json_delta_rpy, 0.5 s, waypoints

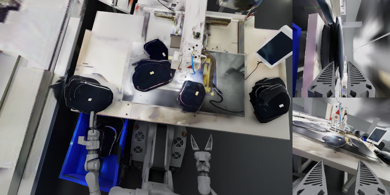R 373 -258 502, 94 1 -34, 13 -94 33, 119. L 409 516 545, 97 21 -7, 7 2 100, 45. Camera 289 110 1719, 24 5 -97, 15 -99 -1

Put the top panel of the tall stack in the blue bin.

{"left": {"position": {"x": 30.2, "y": 6.8, "z": 0.3}, "rotation": {"roll": 0.1, "pitch": 0.1, "yaw": 0.0}}}
